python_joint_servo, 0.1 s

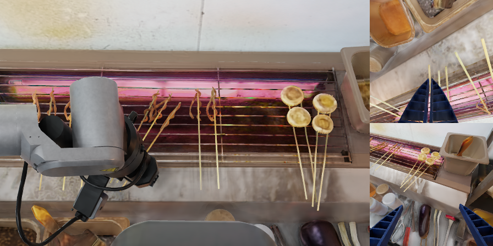R joints 62 -49 -69 -129 56 -57 43, 243 -411 290, 74 33 -59, 40 -92 -1, 102. L joints -105 57 -88 -114 -89 -66 40, 368 59 184, 18 -10 -98, 51 86 0, 3. Camera 16 -4 1043, 47 -4 -88, -1 -100 4
right.servo_j([1.077, -0.851, -1.199, -2.255, 0.970, -1.003, 0.746])
right.gripper.move(0.102)
left.servo_j([-1.832, 0.992, -1.539, -1.982, -1.549, -1.147, 0.689])
left.gripper.move(0.003)

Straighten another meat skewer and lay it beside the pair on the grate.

left.servo_j([-1.876, 1.013, -1.505, -1.976, -1.489, -1.189, 0.715])
left.gripper.move(0.000)
